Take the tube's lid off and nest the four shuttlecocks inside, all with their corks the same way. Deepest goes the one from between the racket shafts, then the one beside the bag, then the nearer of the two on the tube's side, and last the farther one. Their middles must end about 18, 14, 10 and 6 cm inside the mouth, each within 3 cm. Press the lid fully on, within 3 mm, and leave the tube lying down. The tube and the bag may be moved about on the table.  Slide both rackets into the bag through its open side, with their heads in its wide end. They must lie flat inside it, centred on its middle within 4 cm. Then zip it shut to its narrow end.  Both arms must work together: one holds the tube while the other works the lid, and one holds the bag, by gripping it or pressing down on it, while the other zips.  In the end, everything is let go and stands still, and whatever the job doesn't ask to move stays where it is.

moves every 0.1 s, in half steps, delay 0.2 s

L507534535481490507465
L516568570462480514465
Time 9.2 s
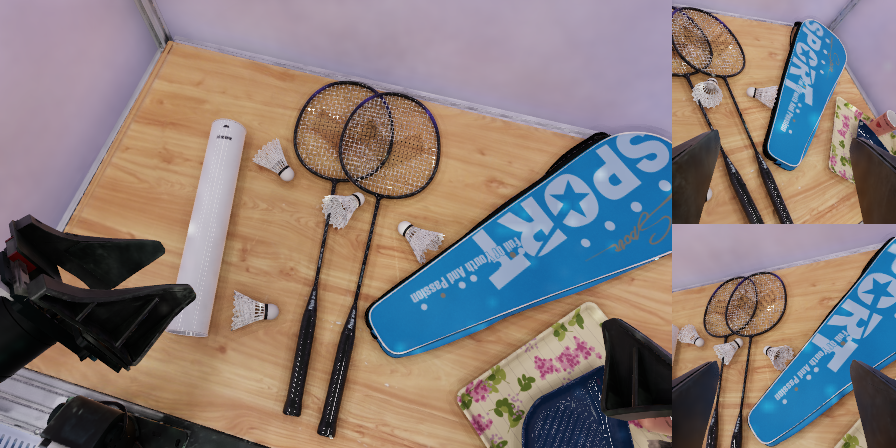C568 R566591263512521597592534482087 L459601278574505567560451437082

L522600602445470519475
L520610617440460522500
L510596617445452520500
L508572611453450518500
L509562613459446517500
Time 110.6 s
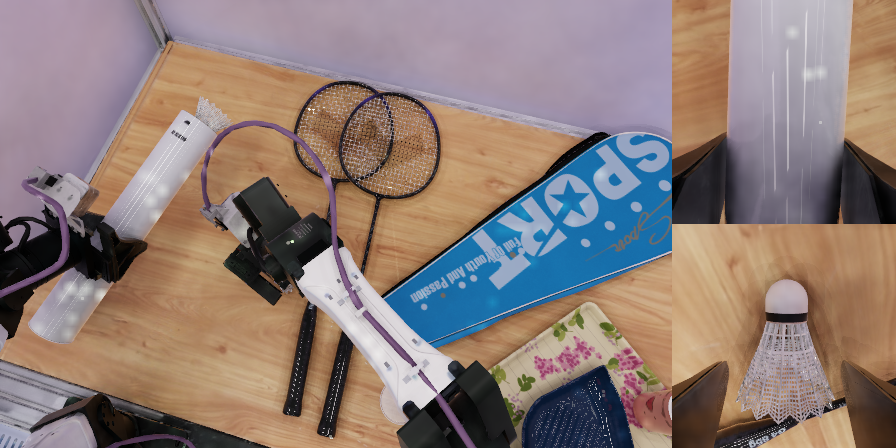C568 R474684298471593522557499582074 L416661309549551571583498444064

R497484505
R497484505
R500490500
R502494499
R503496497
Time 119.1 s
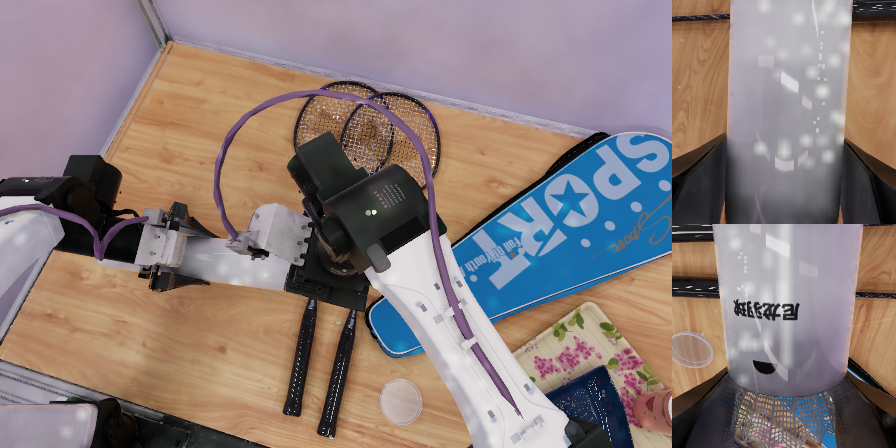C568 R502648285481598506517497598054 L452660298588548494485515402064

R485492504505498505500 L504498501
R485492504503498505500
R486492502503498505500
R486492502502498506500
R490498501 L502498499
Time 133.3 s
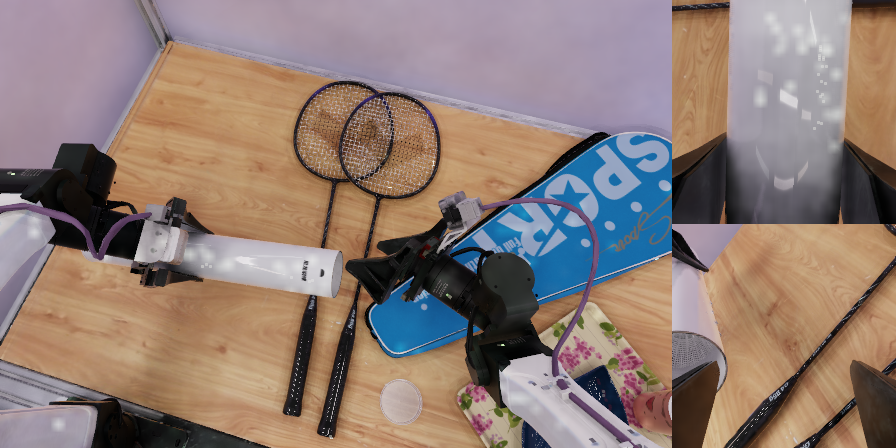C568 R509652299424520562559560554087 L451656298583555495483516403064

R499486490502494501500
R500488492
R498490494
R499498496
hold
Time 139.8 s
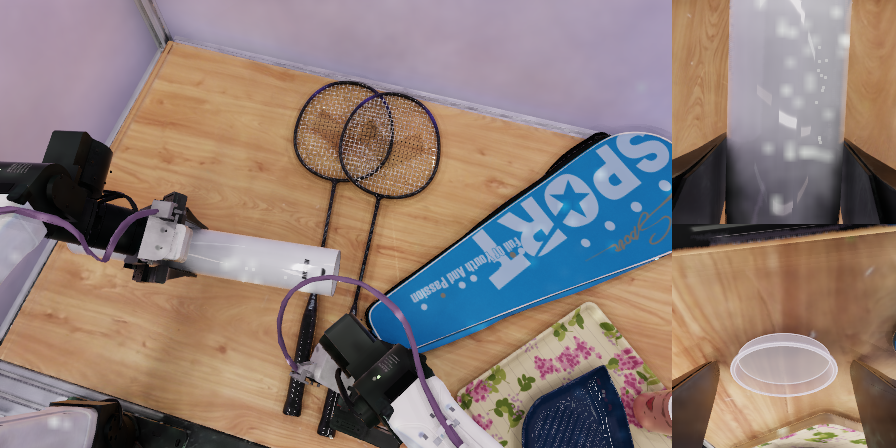C568 R523687246505600500533499594087 L449653299577563497482516403064

hold
R500500500500500500460
R500502500500500500460
R500502500500500500460
R500502500500500500460
R500502500500500500460
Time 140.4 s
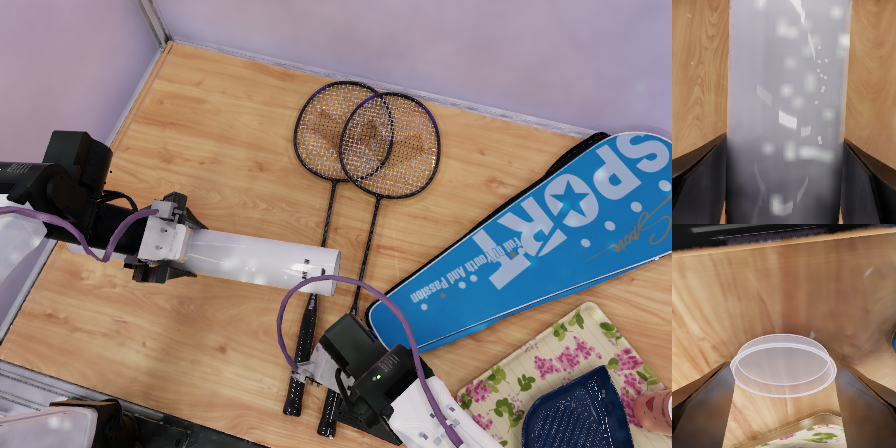C568 R523687246505600500533498594065 L449653299577563497482516403064

R500502500500500500460
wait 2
R500482500
R500460500
R502418506
R498376515
R496366532507498527490
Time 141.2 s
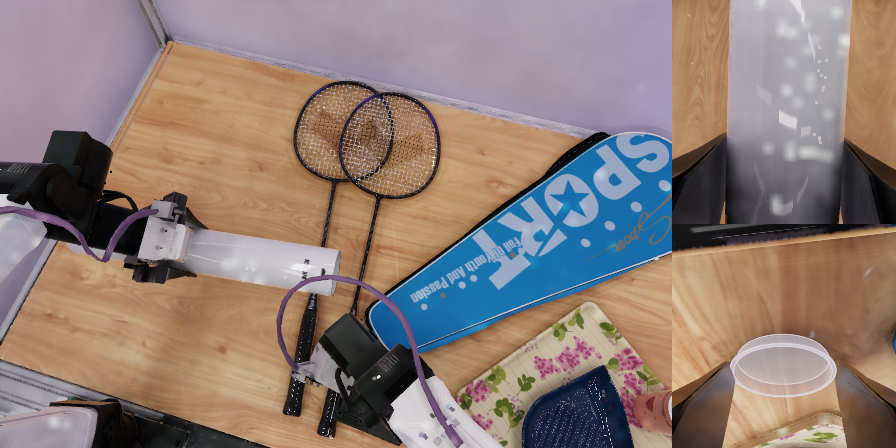C568 R522684246506600499533499594065 L449653299577563497482516403064

R502376539511494551490
R513402542512492571490
R507418552515488583490
R491434560518484592490
R475438569523480597490
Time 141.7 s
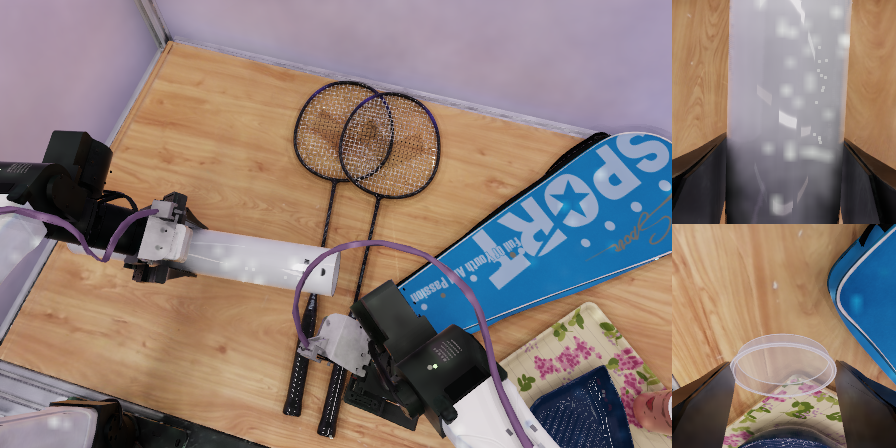C568 R524666254480598506535501594065 L449653299577563497482516403064

R466432577531478603490
R463422580536478606490
R462410582543480609490
R462404582545482608490
R462408578545482608490
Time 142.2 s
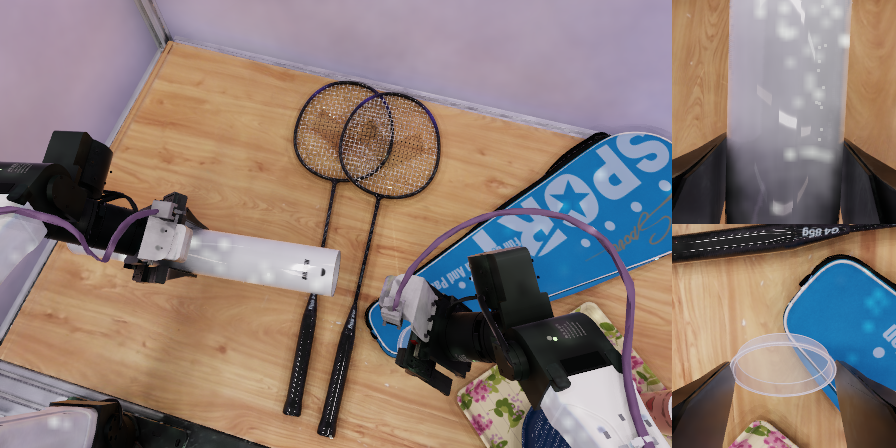C568 R524659267433573515530508595065 L449653299577563497482516403064

R463414574543484609490
R455420564536486590490
R449416557533486570490
R433418551529486548490
R420430542525488533490
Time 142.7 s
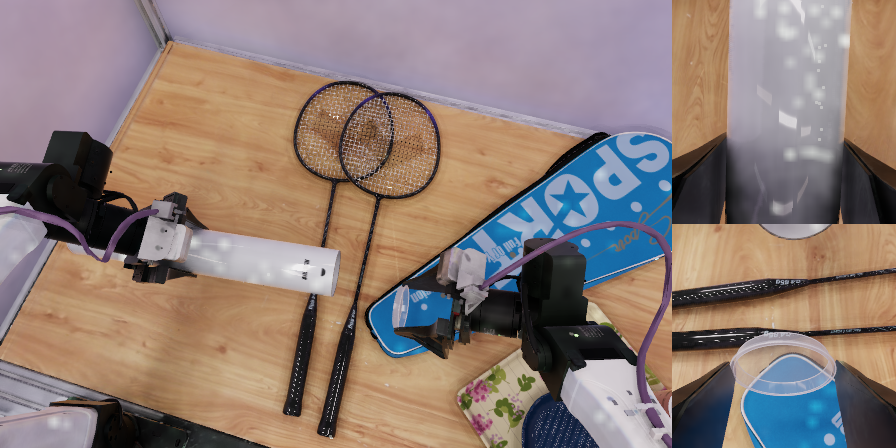C568 R518652281406525524526506596065 L449653299577563497482516403064

R433444522518490522490
R459454509514492513490
R492464510510500508490
R503474510507502504490
R504480509505502503490
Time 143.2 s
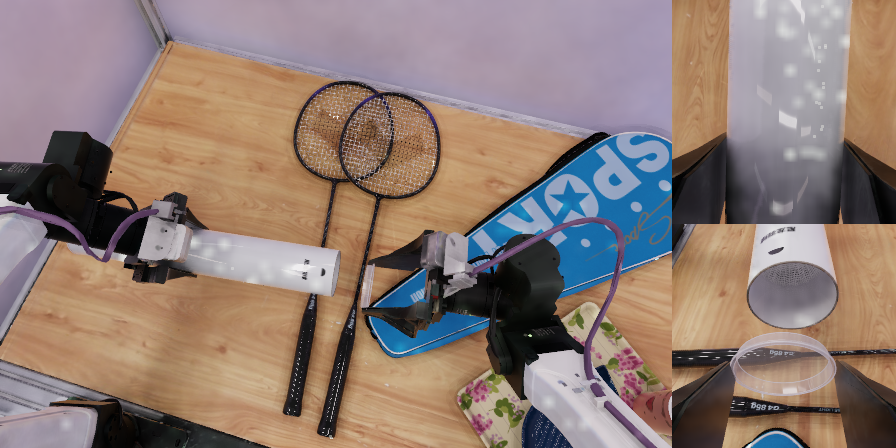C568 R509646283403513520520502598065 L449653299577563497482516403064

R504484507
R503486505
R503488505
R503490505
R503492503
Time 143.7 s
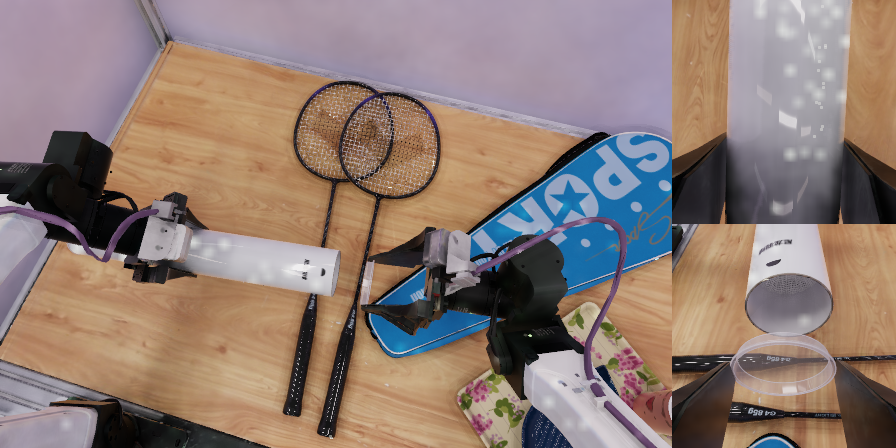C568 R508645284403512520520501598065 L449653299577563497482516403064

R503492503
R503492503
R502492501
R501492502
R501492502
R500494500
R500496500
hold
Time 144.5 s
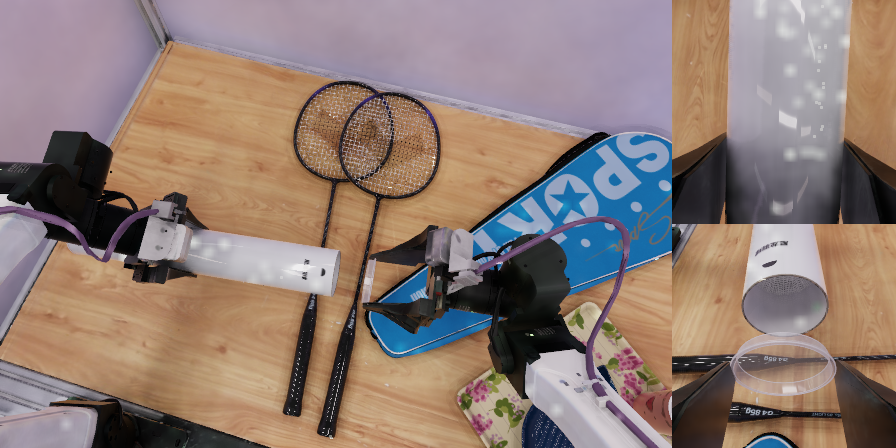C568 R509645285403512521521501598065 L449653299577563497482516403064

hold
R486500502499498488490
R472502505495498474490
R460504506493500465490
R454520498489500459490
R460542488483500467490
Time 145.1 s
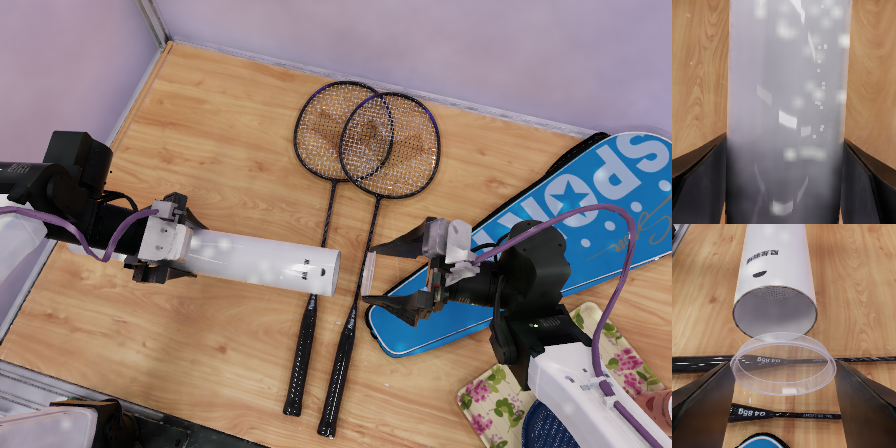C568 R507640288404517521521496598065 L449653299577563497482516403064

R470554487484502477490
R477552492486502485490
R472546497489502490490
R472538497490500492490
R473530499490500494490
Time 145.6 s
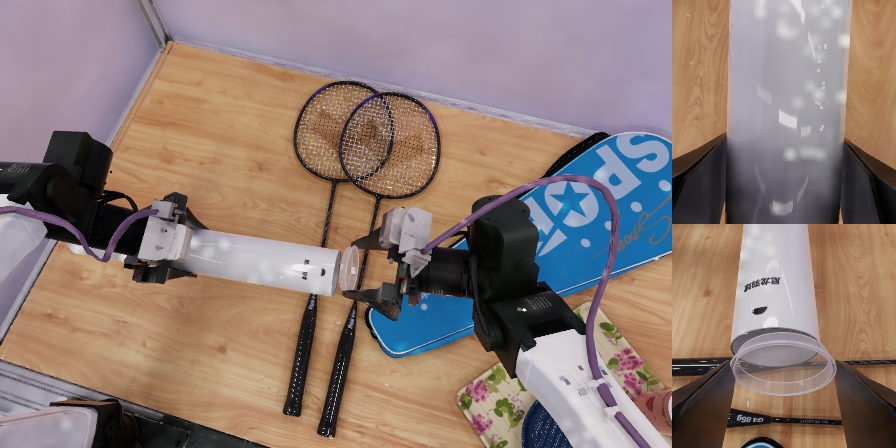C568 R501641287407529521521497598065 L449653299577563497482516403064

R477522500491500496490
R477516498491498496490
R474516496492496500490
R478518493490496503490
R480526495491498513490
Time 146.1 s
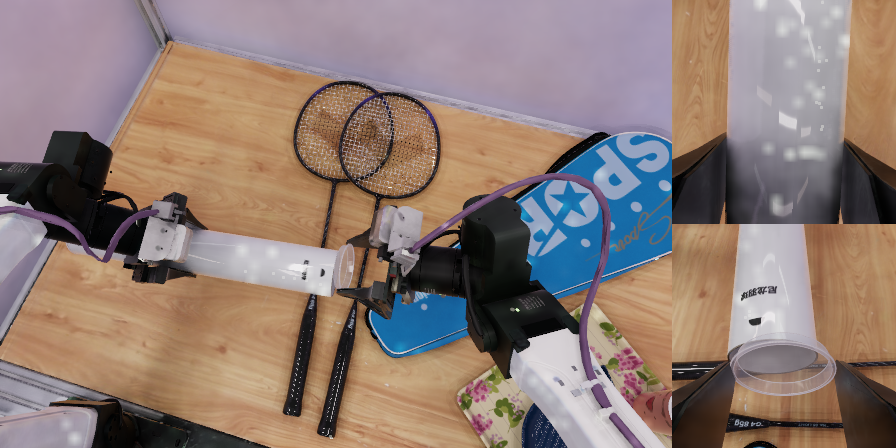C568 R499640288407530522522496598065 L449653299577564497482516403064

R480528495493498520490
R480530495497496528490
R480528495500494533490 L506498498
R480524495500492525490 L506496498
R482520494500494516490 L508496498
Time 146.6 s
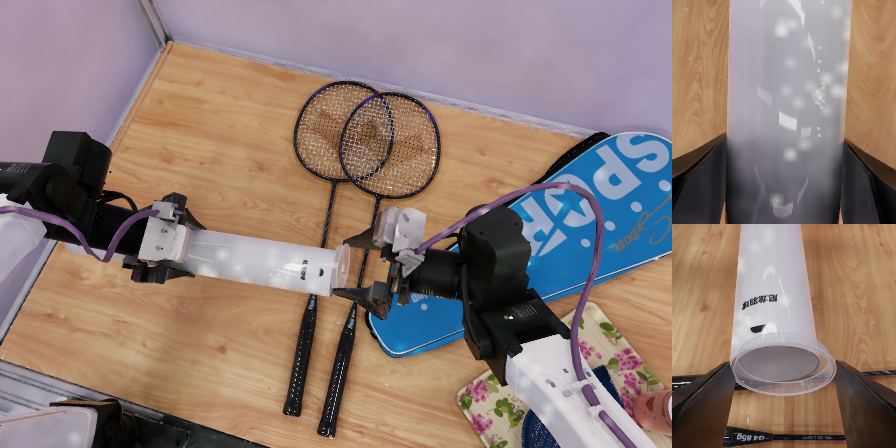C568 R498642288405519523523499597065 L448654299576565497482516403064

R484514494498494509490 L508494500
R484514494499496504490 L510494497
R486520493 L510494497
R486524493 L508494498
R486524493 L508494498
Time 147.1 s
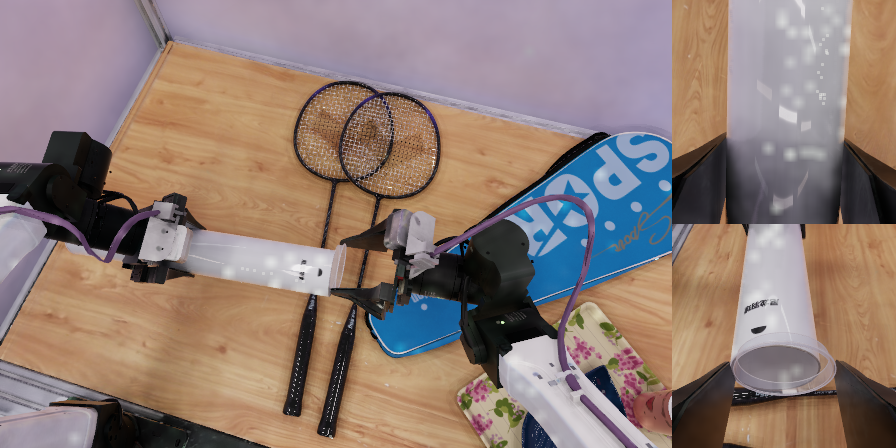C568 R498640288403513522522499597065 L448654299576565497482516403064

R488524493 L507494496
R488524493494498500490 L507494496
R488524493494498500490 L509494496
R488524493493498498490 L509494496
R488524493493498498490 L509494496
